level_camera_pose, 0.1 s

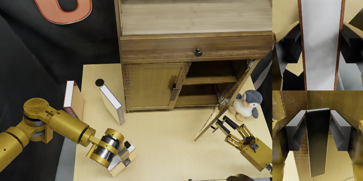R 372 878 302, -55 21 80, 82 0 57, 30. L -70 1029 181, -1 100 0, 67 1 -75, 37. Camera 1251, 0 89 46, 100 0 0
R593719326445521580582500557030 L483757295499600500567501425037

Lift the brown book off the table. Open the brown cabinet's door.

R596719324441522578580500560000 L483757295499600500567501425000
